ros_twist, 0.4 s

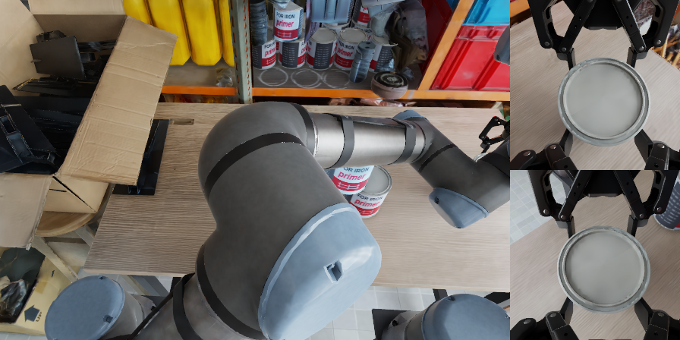R 398 -535 120, -39 33 -86, 65 76 0, 76. L 335 -482 121, 38 -32 -87, -64 -77 0, 76. Camera -109 4 754, 60 6 -80, 6 -100 -3

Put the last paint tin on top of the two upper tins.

right_twist: {linear: {x: -0.004, y: 0.023, z: 0.028}, angular: {x: -0.01, y: 0.00, z: -0.15}}
right_gripper: {position: 0.076}
left_twist: {linear: {x: 0.002, y: 0.031, z: 0.027}, angular: {x: 0.00, y: 0.01, z: -0.15}}
left_gripper: {position: 0.076}
